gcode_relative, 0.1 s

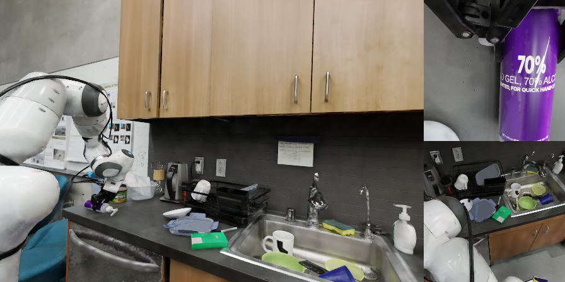R 553 403 150, 0 54 -84, -100 0 0, 46. Camera -177 -547 504, 91 41 0, 41 -91 4

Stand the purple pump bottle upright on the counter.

G91 G1 X0.0 Y0.0 Z2.4 A0.0 B0.0 C0.0 S6.7
